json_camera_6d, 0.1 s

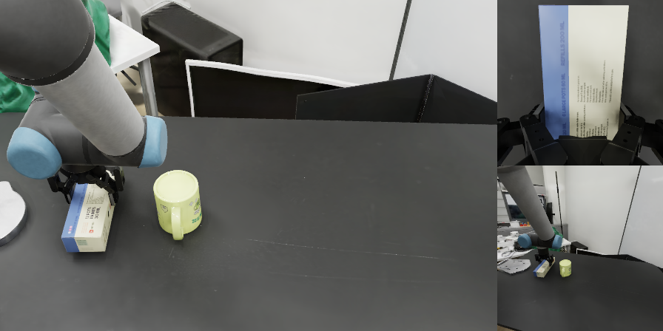R -305 66 1034, 0 71 70, 100 -2 2, 69. Camera 821, 0 -71 -70
{"arm": {"position": [-0.305, 0.066, 1.034], "rotation": [-0.026, -0.700, 0.714, 1.000, -0.016, 0.022], "gripper": 0.069}}

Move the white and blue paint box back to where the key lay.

{"arm": {"position": [-0.295, 0.068, 1.036], "rotation": [-0.026, -0.701, 0.713, 1.000, -0.015, 0.021], "gripper": 0.055}}
